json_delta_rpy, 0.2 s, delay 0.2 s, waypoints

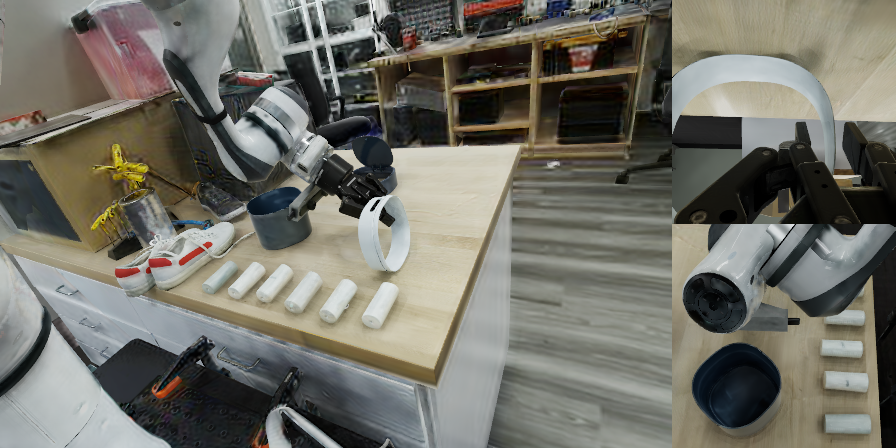R 568 -122 69, 2 -77 -64, 100 3 -1, 30. Camera -21 -418 433, 71 52 -48, 48 -85 -22

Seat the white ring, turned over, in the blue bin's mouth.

{"arm": {"position": {"x": 2.2, "y": 0.4, "z": -9.3}, "rotation": {"roll": 1.4, "pitch": -1.1, "yaw": -0.2}, "grip": 0.00}}
